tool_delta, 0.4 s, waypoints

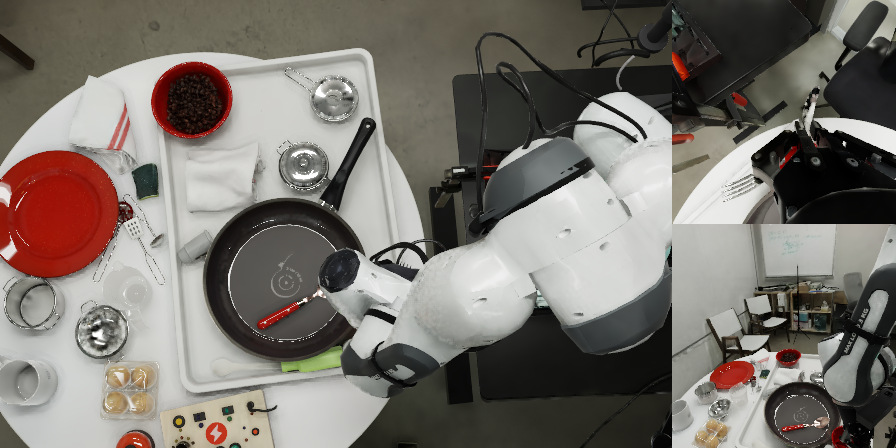R 131 1384 82, 38 88 -27, -57 0 -82, 16. Camera 1497, 0 98 22, 100 0 0

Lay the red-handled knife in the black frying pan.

R553499440501500499484
